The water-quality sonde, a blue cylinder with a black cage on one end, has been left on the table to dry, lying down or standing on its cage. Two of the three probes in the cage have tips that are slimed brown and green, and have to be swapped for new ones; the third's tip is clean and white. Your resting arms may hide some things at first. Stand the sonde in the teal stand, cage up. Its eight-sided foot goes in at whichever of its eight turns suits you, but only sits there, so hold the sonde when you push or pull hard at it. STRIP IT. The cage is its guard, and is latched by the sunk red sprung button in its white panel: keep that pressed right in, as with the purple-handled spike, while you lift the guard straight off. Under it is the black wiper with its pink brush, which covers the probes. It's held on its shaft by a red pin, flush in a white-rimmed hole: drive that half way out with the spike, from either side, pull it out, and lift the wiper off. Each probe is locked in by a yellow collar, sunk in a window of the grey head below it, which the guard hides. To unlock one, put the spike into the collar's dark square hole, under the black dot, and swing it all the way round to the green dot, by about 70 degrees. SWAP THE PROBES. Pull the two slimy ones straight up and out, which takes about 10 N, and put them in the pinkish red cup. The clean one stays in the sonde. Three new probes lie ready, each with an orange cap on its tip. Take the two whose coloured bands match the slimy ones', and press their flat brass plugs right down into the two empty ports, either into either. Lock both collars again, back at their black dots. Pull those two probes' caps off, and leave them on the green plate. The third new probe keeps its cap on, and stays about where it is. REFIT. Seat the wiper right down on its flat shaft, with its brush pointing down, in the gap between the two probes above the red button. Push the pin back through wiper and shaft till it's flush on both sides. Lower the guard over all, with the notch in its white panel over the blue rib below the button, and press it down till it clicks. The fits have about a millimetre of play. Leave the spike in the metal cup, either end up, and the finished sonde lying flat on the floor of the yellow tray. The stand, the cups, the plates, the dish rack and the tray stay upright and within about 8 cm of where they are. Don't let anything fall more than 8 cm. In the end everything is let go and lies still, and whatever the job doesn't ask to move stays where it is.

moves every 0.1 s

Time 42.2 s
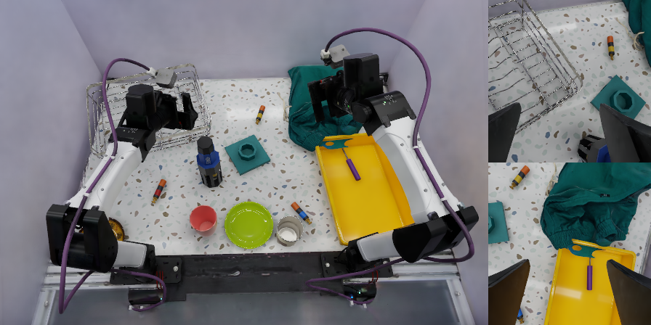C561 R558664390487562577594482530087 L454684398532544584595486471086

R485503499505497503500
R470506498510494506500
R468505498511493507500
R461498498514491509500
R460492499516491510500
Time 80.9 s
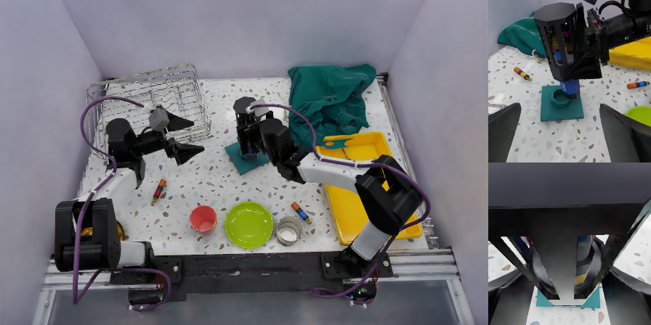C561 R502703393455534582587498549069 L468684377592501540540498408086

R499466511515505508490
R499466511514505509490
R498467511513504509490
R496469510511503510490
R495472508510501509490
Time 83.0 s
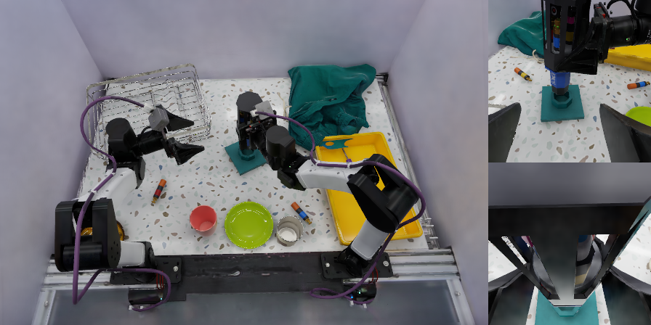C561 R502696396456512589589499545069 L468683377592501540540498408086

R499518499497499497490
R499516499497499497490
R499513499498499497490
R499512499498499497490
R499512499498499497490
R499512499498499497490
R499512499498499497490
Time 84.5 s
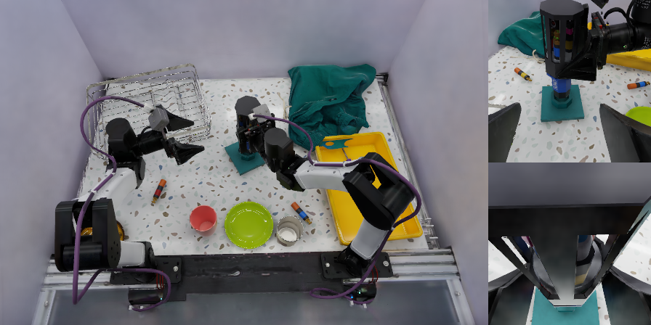C561 R502700396455516588589497546069 L468683377592501540540498408086

R498505500
R499507500
R501506501
R502506502
R502507501500501501490
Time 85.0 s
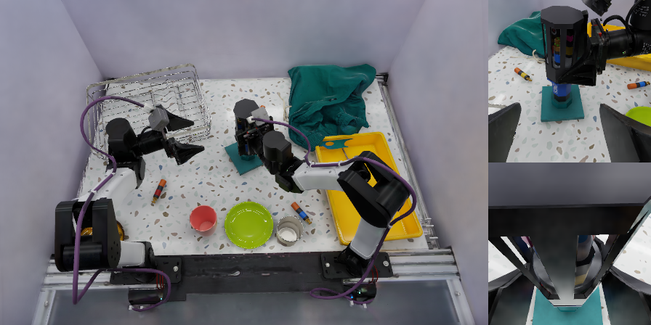C561 R501703396454515588588496547069 L468683377592501540540498408086

R502506501
R502504500
R502503501
R502502501
R502502501
R502503501
R502502501
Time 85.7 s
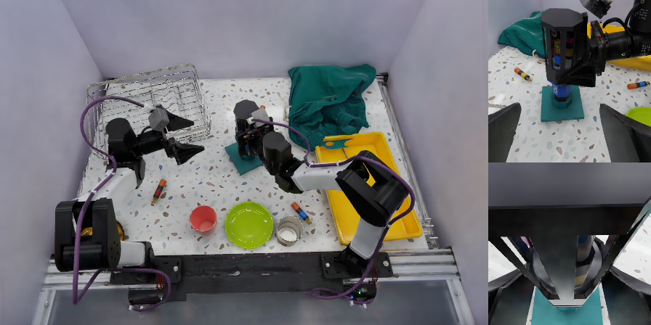C561 R501704396455516588588496546069 L468683377592501540540498408086

R502502501
hold
hold
hold
R501504501500501502490
R501507502500502503490
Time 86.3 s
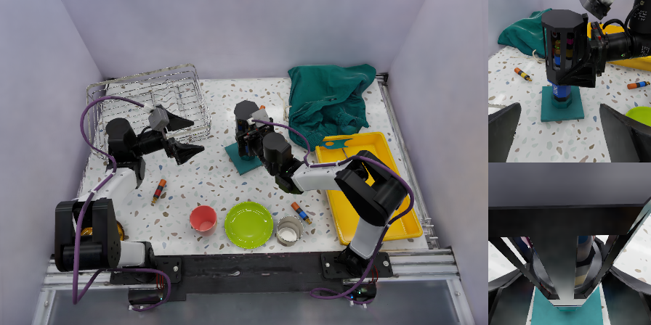C561 R501704396455515588589496546069 L468683377592501540540498408086

R502510502500502503490
R502510501
R501507501499501502490
R501505501
R501506501499501501490
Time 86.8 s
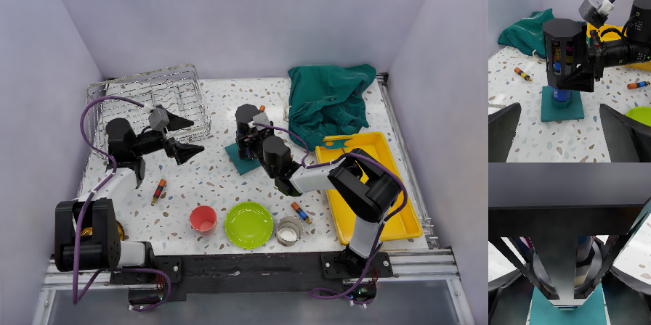C561 R501709396456516588589498545069 L468683377592501540540498408086

R501507500
R501505500
R501503500
R501502500
R501502500
R501502500
R501502500
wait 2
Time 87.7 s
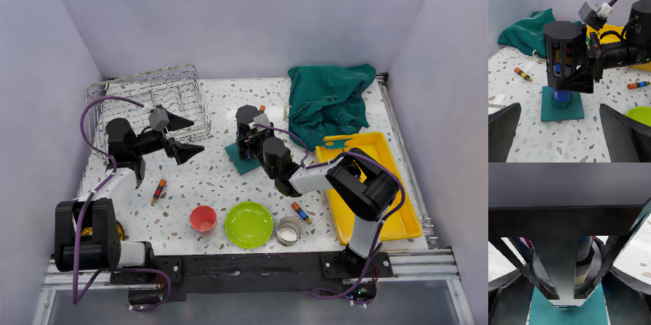C561 R501710396456515588589499545069 L468683377592501540540498408086

hold
hold
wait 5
R500502500499500499518
R500502500499500499518
R500502500499500499517
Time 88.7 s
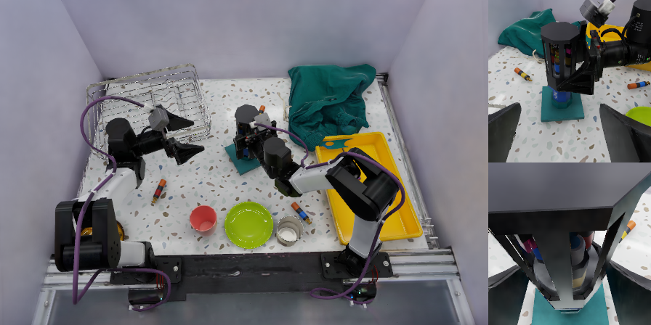C561 R501708396456512589590501544084 L468683377592501540540498408086

R502508499497500496500
R502513498496500495500
R502513498496500494500
R502513498496500495500
R510512485495500494500
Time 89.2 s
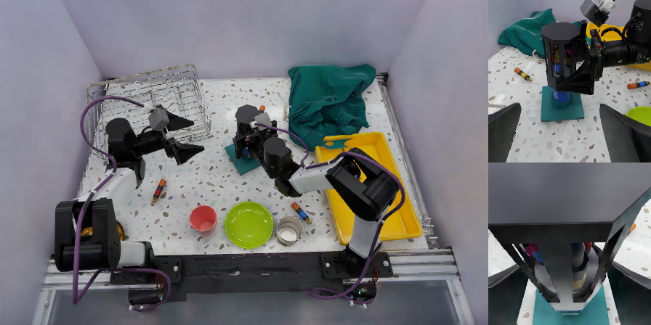C561 R501708396456512589590501544085 L468683377592501540540498408086

R517509472494501493500
R519506467495501494500
R523503462494500493500
R524506461492498492500
R528514460490497490500
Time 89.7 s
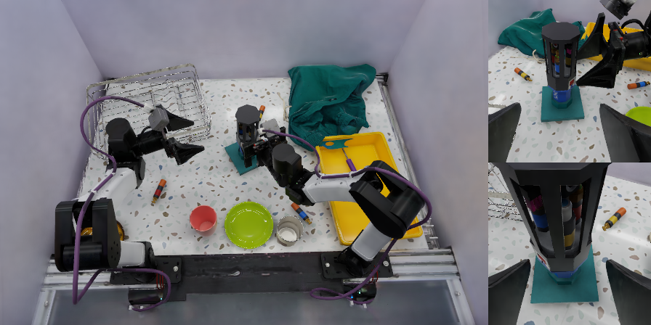C561 R509705386457518588590498544085 L468683377592501540540498408086

R532513462489496489500
R534512464488495489500
R538513465486494488500
R530516473487495489500
R535520479487497490500
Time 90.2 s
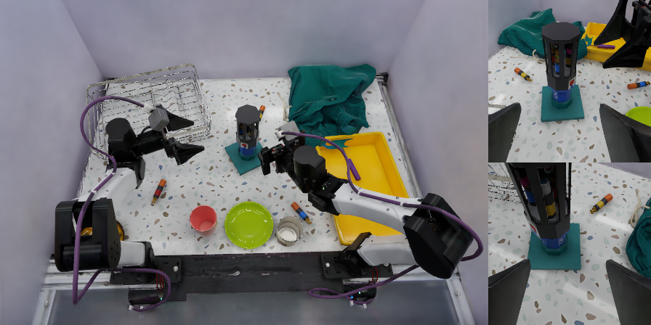C561 R521699376455525586588497547085 L468683377592501540540498408086

R537524481486497490500
R542523482485497491500
R547519487486498492500
R545521490486498493500
R541526492486498492500
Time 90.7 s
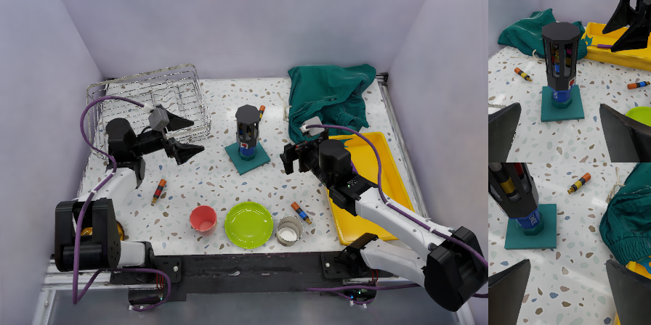C561 R539699376460536585590498543085 L468683377592501540540498408086

R539526494486498493460
R538522495487497493460
R540518498488497494466
R539513500489498495493
R537509502491498495500
